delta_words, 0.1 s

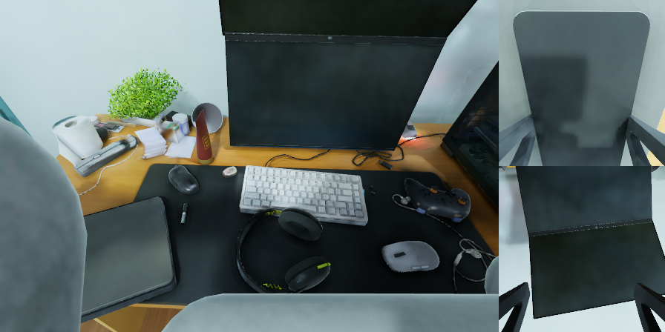R 309 112 179, -14 36 92, -99 -13 -10, 89. L -418 467 203, 0 100 0, -93 0 -36, 74. Base. Camera 533, 0 70 72, 100 0 0

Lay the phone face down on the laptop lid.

R close 1 L left 2 down 2 near 1 tipaway 0 close 41 B500500500
